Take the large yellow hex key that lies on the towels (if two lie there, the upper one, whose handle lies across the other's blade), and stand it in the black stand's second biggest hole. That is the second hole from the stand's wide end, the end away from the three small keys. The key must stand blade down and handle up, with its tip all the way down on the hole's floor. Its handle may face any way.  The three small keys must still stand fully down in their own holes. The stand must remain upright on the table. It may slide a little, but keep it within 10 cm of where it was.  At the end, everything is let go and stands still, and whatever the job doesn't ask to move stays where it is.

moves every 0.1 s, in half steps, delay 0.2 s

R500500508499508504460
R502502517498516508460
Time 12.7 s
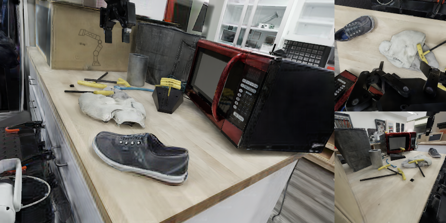C522 R463520414512598486430518569088e358430356

R502506532496528515460
R504510547494538521464
R505516557494544523474
R508522562493546525484
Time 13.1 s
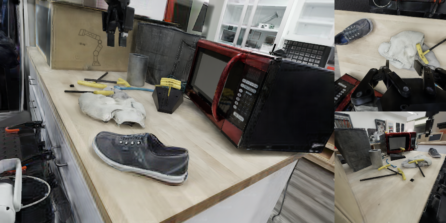C522 R463521415508598484435517574059e361430358

R510530561493548527494
R511534559493548527500
R509538556493548527500
R508540554493548527500
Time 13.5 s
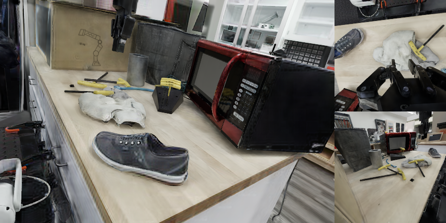C522 R462525422494598481451513586038e372429366

R507542552491550526500
R505544549491550526500
R504546547493550527500
R502548544493548527500
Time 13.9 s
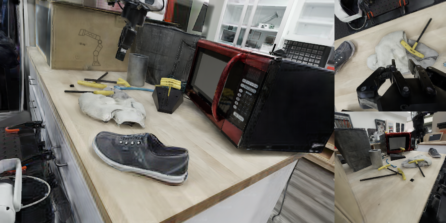C522 R463532428478596481470512595038e385430374

R502548540493548527500
R500548537493548525500
R500530529495536519500
R500526523495534519500
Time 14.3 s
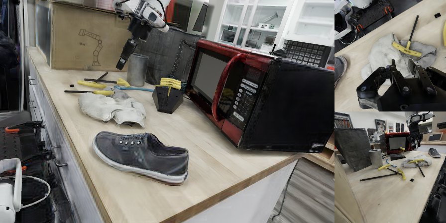C522 R462541434463591484490513599038e395433381

R497522520495534517500
R497520518495532517500
R498518516496530515500
R496514514496526515500
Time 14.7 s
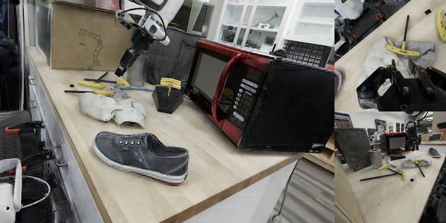C522 R462547436454588488505516599038e402436384

R497510512498524514500
R497508512498524514500
R500502508499518510500
R498502508497518510500
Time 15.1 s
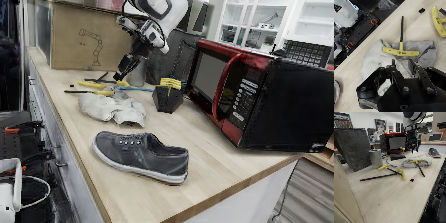C522 R461551437448585492515518597038e406438385

R496502507497520510500
R496500507497516510500
R498496508500512508500
R500494506500508506500
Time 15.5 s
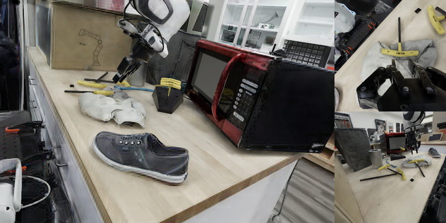C522 R460553438445583495521519596038e407439386

R500490506501508504500
R500488506499508504500
R500488506499506504500
R501490504501504504500
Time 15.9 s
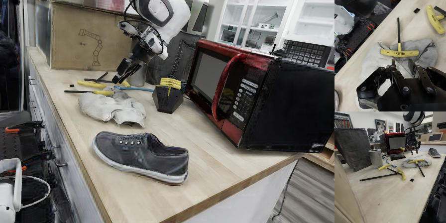C522 R460554438443582496522520595038e408440386

R501494502
hold
hold
hold
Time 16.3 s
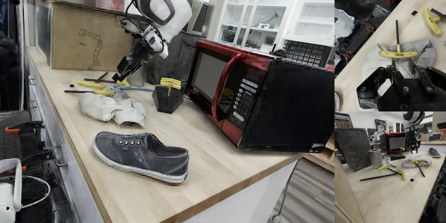C522 R460552438442581498524520595038e408440386

hold
hold
hold
hold
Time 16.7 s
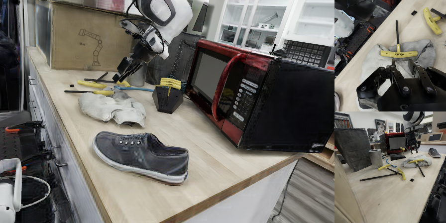C522 R460552438442581498524520595038e409440386

R479506507
R461512512499500498500
R438532514
R426546513
R429548508497502495500
R438546498498502493500
R452540493498502491500
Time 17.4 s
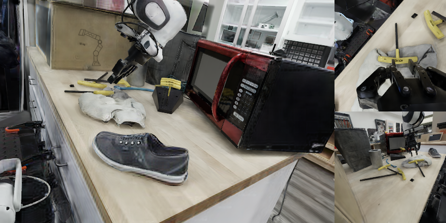C522 R454557441440580497523521595038e408440387

R461534491498502491500
R465528492500502492500
R471522494500502492500
R472518495500502492500
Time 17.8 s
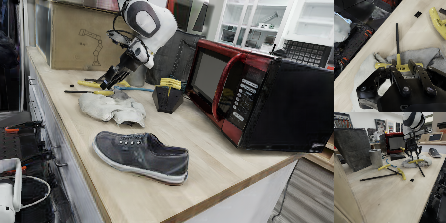C522 R448563441440580495523523594038e407440388

R477518494500502492500
R477518494500502492500
R479518494500502492500
R479516494500502492500
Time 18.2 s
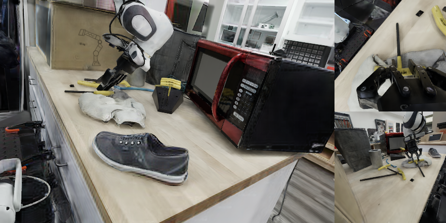C522 R446566441440580495524523594038e407440388

R483510495500502492500
R487506494502502492500
R489502495502502494500
R489500495502500494500
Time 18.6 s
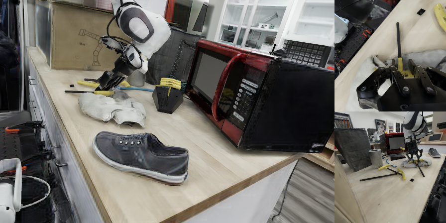C522 R445568441441580495524524594038e407440389

R489500495502500494462
R489500495502500494462
R491500495502500494466
R490498497502500494476
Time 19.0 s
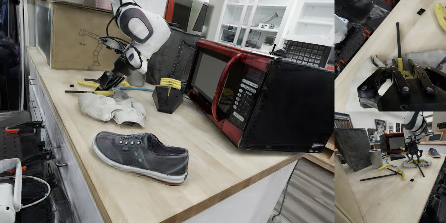C522 R444568441441581495525523594029e406440388

R494498498501500496486
R496498499501500498487
R500500500500500500487
hold
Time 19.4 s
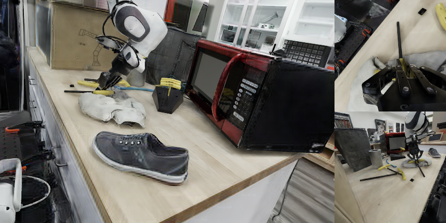C522 R443568440443582496525522594013e404438387

hold
hold
hold
hold
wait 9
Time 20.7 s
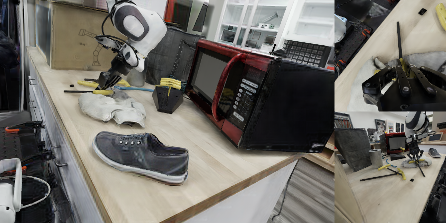C522 R443568440444582496525522594013e404438387

hold
hold
hold
hold
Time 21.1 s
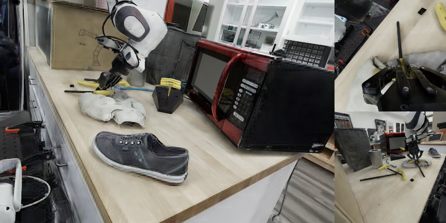C522 R443568440443582496525522594013e404438387

hold
R504476501498500491490
R512452503496498482490
R526418509496496468490
R541390511496492455490
R556376515494492447490
R566374518495492443490
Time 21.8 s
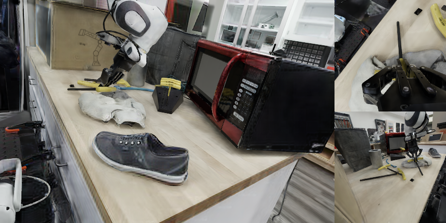C522 R446563442448585496527521594013e401437386

R575384522493492442490
R584394525493492442490
R595408532493492442490
R602416538495490443490
